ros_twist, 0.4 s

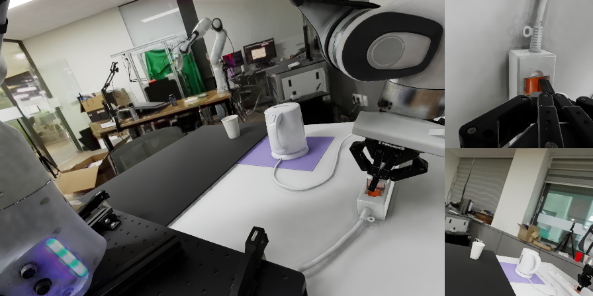R 451 -384 61, 2 30 -95, 12 95 30, 0. Camera -13 -417 381, 70 62 -35, 55 -79 -28

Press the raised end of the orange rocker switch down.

twist: {linear: {x: -0.001, y: 0.001, z: -0.025}, angular: {x: 0.00, y: 0.00, z: 0.00}}
gripper: {position: 0.000}
